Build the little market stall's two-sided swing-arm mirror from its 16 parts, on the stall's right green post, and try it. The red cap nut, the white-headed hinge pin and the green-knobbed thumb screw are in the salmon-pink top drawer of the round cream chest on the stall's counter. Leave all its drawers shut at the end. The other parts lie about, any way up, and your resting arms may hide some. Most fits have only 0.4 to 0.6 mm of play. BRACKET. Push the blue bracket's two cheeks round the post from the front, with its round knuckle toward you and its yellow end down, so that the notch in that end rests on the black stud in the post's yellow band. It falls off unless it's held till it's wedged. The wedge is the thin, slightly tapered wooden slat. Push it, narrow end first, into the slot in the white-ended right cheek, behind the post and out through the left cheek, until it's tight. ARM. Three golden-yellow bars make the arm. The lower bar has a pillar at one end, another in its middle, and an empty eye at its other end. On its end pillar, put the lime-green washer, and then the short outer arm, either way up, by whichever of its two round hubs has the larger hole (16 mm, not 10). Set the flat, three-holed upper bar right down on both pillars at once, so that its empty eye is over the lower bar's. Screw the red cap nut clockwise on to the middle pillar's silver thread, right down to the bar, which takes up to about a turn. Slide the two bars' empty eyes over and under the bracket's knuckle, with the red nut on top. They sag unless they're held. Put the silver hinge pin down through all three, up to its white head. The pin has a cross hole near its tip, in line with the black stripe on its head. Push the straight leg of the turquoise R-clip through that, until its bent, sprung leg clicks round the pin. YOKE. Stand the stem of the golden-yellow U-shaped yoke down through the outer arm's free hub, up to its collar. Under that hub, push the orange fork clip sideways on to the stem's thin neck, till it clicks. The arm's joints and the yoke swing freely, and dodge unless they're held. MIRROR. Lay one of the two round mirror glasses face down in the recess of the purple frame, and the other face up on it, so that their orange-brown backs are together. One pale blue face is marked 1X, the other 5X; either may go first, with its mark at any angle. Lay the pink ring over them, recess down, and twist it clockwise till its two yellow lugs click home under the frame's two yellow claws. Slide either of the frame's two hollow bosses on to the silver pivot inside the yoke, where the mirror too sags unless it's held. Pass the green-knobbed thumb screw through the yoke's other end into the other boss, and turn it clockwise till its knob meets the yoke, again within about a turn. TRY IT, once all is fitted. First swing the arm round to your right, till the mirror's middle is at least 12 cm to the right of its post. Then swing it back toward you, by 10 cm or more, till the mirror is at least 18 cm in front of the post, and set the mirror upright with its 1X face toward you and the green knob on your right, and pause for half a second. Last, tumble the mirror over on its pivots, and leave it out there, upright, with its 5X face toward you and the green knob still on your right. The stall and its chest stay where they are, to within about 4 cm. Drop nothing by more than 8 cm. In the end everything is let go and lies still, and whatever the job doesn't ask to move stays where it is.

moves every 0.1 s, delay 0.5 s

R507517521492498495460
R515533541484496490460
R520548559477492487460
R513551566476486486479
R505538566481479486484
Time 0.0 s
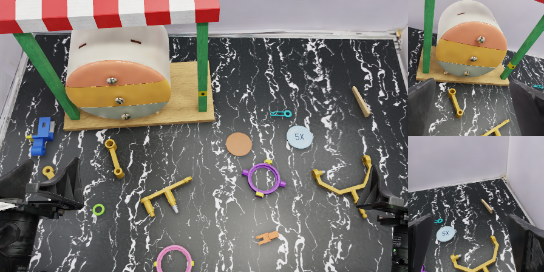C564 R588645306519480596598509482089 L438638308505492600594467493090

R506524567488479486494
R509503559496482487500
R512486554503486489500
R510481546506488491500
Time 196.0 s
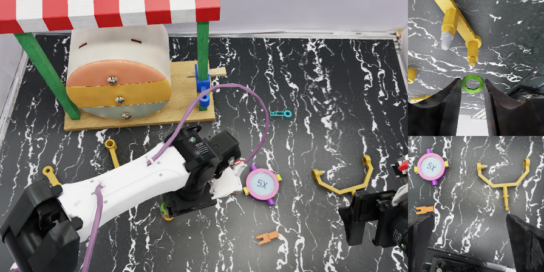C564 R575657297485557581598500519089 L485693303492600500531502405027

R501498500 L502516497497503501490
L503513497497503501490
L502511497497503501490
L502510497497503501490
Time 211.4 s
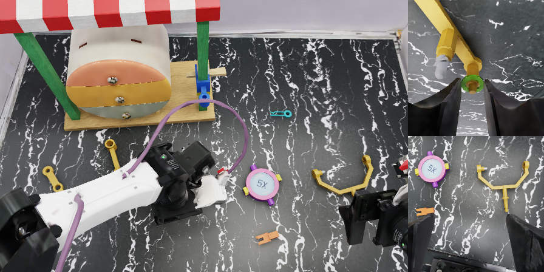C564 R575656297485557581598500518089 L481704302508600501528499404027

L504499502503500491490
L504499502503500491490
L504502503502500493490
L505505503502501494490
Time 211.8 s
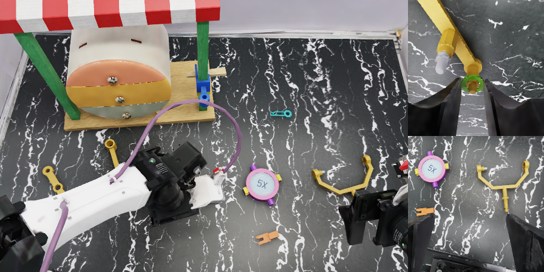C564 R575656297485557581598500518089 L480703302514599503528499404027

L505507503501501496490
L505508503501501496490
L506508503501501496490
L506508503502500496490
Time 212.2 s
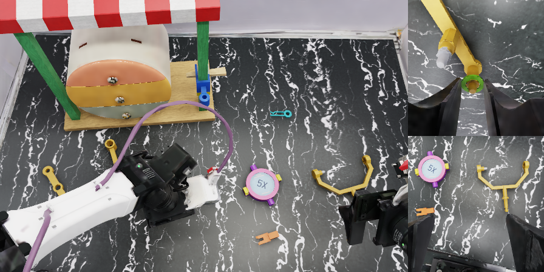C564 R575656297485557581598500518089 L479703301522597506528499404027

L506508503502500496490
L506509503502500496490
L506507504501500496490
L505505504501500497490
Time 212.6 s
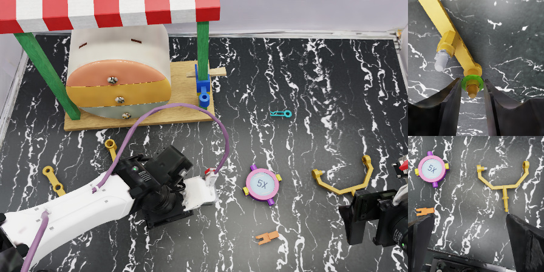C564 R575656297485557581598500518089 L479705301524597505527499404027

L506502504
L505502503
L505502503
L505502503
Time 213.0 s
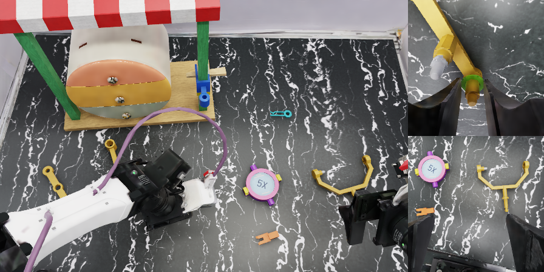C564 R575656297485557581598500518089 L479708301526596506527499404027

L505502502
L503502502
L502502500
L501502499
L500502499
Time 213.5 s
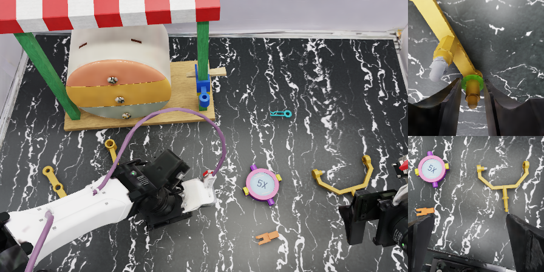C564 R575656297485557581598500518089 L480708302527596507528499404027

L500502499
hold
hold
hold
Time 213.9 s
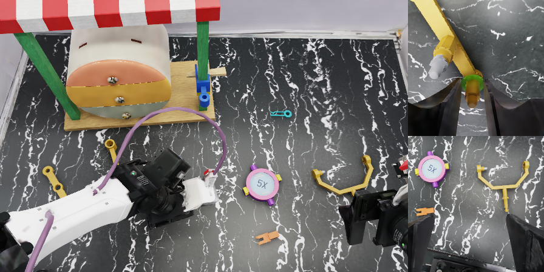C564 R575656297485557581598500518089 L481708302529595508527499404027

hold
L500500499499501500514
L499501499499501500512
L499501499499501500511
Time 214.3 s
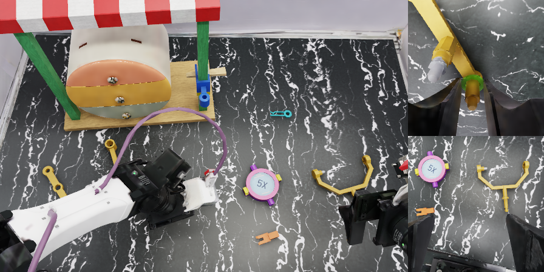C564 R575656297485557581598500518089 L481709302528596507527499404027

hold
L499494500
L499488500
L499484500
L500480502
L503476504
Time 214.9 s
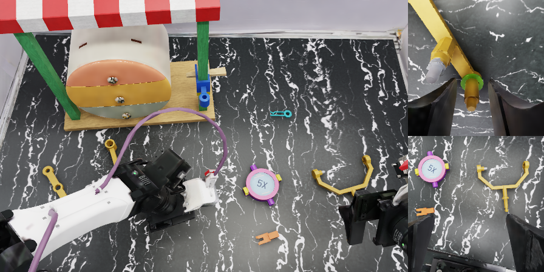C564 R575656297485557581598500518089 L481709302529596506527498404039

L503474505502499498500
L502473505503498498500
L501472506503498498500
L500472506503497498500
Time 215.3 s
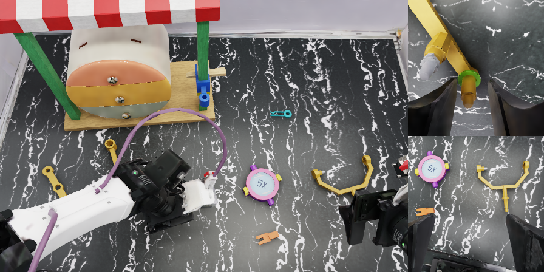C564 R575656297485557581598500518089 L480708301527596504526497404039

L500472506503496499500
L493468512505488499500
L485463519507479500500
L476465527511468500500
